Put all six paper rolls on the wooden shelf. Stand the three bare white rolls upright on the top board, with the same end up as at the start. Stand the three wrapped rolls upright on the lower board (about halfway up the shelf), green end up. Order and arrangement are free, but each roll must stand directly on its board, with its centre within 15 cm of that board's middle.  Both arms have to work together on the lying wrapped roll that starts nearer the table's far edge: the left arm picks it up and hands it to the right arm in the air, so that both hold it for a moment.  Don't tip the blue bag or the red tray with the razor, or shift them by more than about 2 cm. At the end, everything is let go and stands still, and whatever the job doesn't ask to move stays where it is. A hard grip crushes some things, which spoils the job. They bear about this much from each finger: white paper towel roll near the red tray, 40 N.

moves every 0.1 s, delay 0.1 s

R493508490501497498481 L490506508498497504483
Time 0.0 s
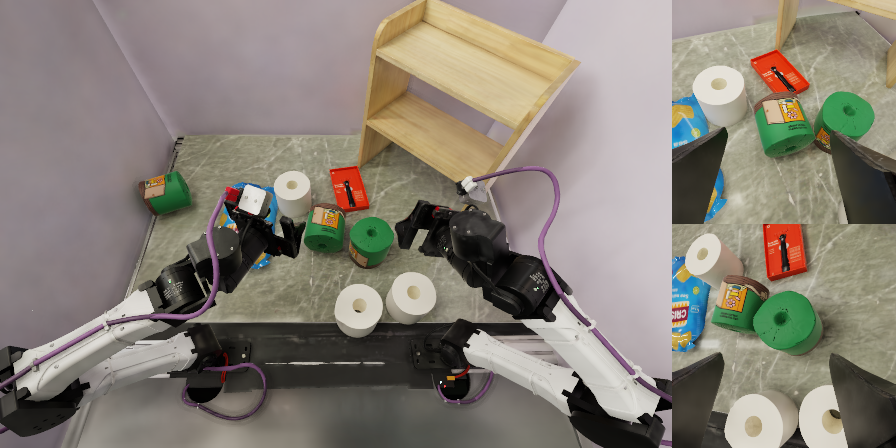C559 R553641331479546586595531507086 L483639336543515589590488458086

R486515481503494496481 L481512515495495508483
R479522472504492494486 L473517522493492512488
R481522471506493494500 L472517522493493513500
R486519474508496495500 L474513520493494513500
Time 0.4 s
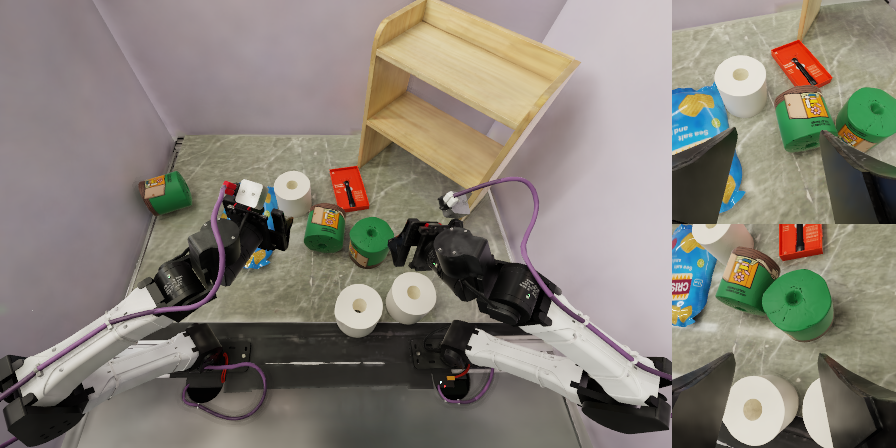C559 R545647324470547583594527519068 L476644342534523591594493467070

R495512485507501496500 L483507512496497509500
R496512486508502496500 L483504512496497509500
R494512485508502496500 L482503514496497510500
R487520478508498494500 L477506519495495512500
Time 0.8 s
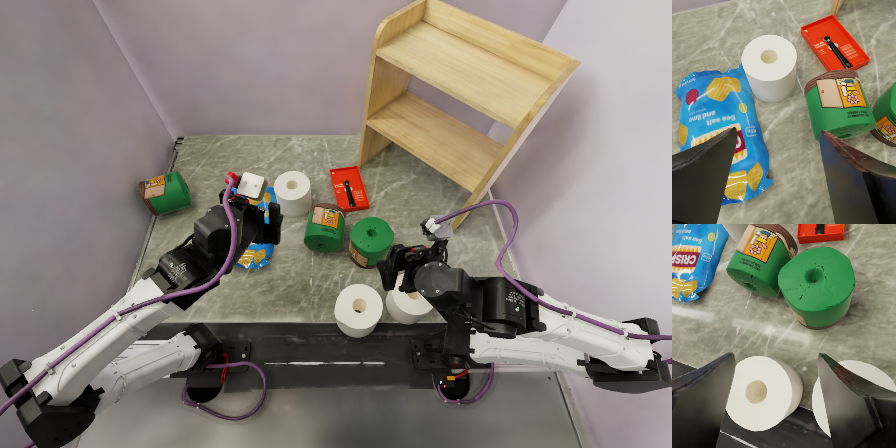C559 R539653314464544582593522529068 L469650347525534591596502473070

R492517485507500494500 L481504515496496509500
R493516486508500495500 L482505514496496510500
R492515485509500496500 L482503515496496510500
R487518478509496495500 L477504519496494512500
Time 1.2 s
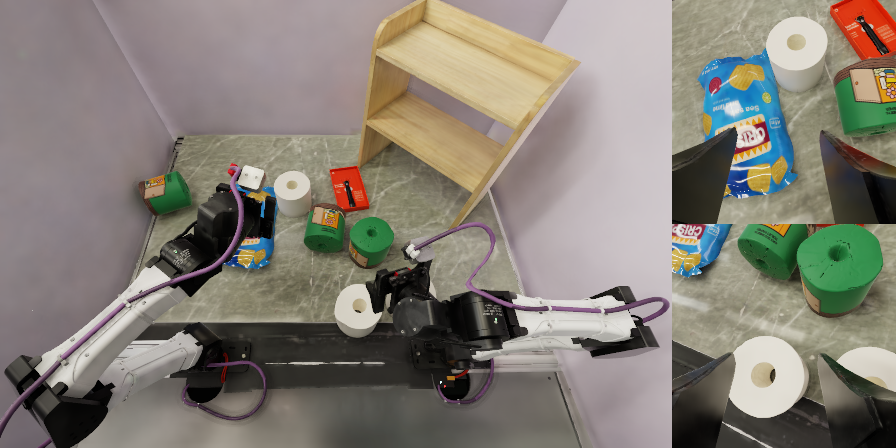C559 R534659308461545581592516536068 L463654352516541590597510478070

R491514485508498496500 L482502515497495509500
R491514486509499496500 L481502514497495510500
R490513484509498497500 L479501516497494510500
R485516477510495496500 L474502521496492512500
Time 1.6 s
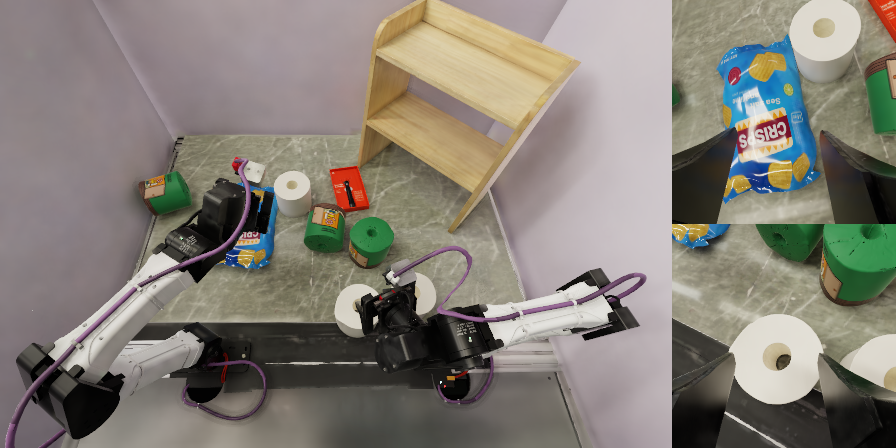C559 R527667299457544579589509544068 L457659357506549587597520483070

R490511485509497497500 L479501517497493510500
R491511488509497497500 L475503518496492512500
R490508488509497499500 L471504521496491515500
R490503489508497501500 L472501520497491514500
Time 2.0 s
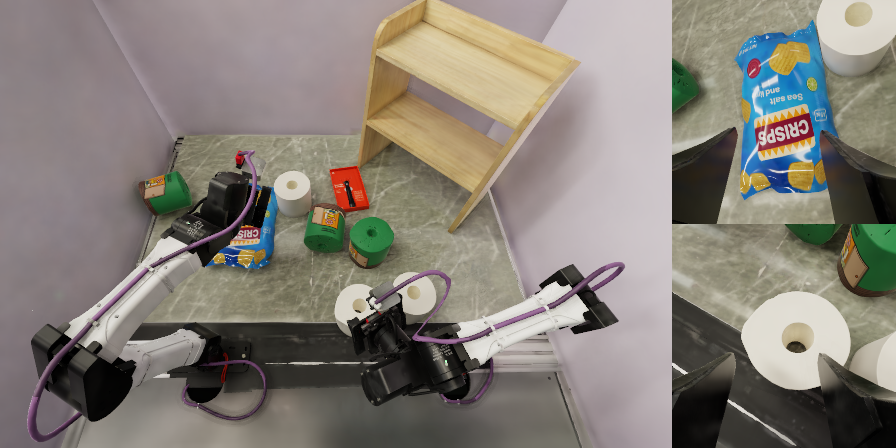C559 R523673293456545578587500549068 L451663361496554584595528487070

R492501493507498501500 L469505522495490516500
R497495501506500503500 L467505523495489517500
R499491504506501504500 L470500521496490514500
R500491504506501503500 L467504522495489516500
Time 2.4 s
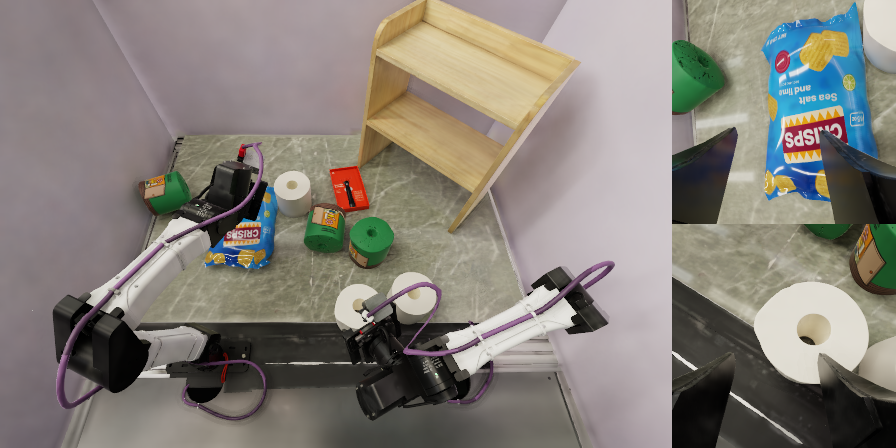C559 R521676289454544577585498552068 L443668368481559579591540492070

R501491504506501503500 L465504522495489517500
R501491504506501503500 L470501520497490515500
R501492504505501502500 L467504521495489516500
R501495503504501501500 L466503523495489517500
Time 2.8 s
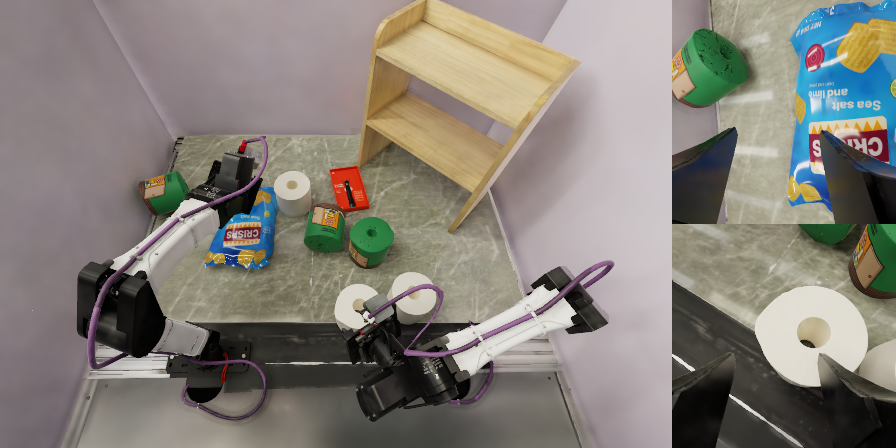C559 R521675290453541579586498552068 L434674374464562570584553496070

R502497502 L470498522497490515500
R501498501 L466503521496489517500
L464504521495488518500
L468499521497489516500
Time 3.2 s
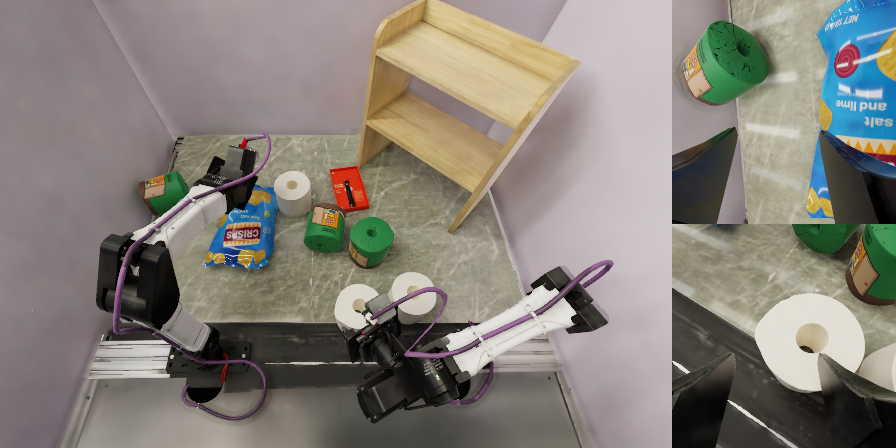C559 R521674290453538580586498551068 L427678380452561563578563498070

L466501524496489517500
L464502523496489518500
L468498522497490517500
L465502522496489518500
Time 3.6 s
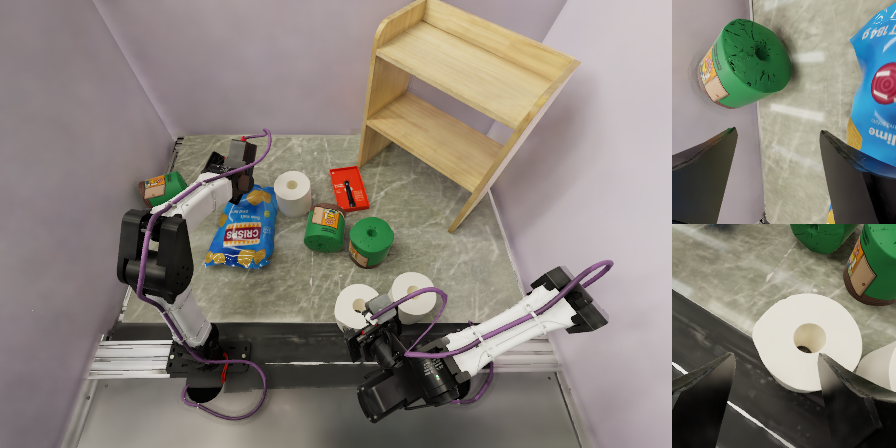C559 R521674290454538580586497551068 L417684387437557552567575499070

L464502523495488519500
L467499522497489517500
L466500521496489517500
L469499516496490516500
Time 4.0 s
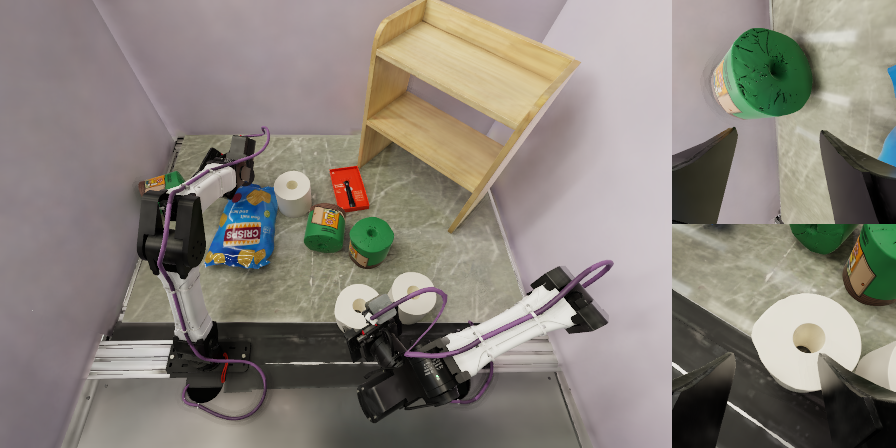C559 R521674291454538580586497551068 L408689394426551543556583498070

L471496517497490515500
L475497514497491514500
L480495508498493512500
L483494505498494510500
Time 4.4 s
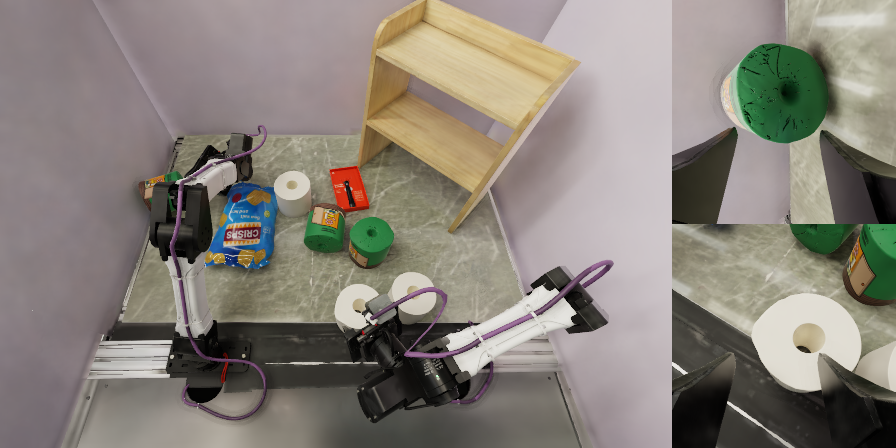C559 R521674291454538580586497551068 L402692399418545536548588498070

L485492504499495509500
L486491507500495509500
L486493506500495508500
L487494505500495508500
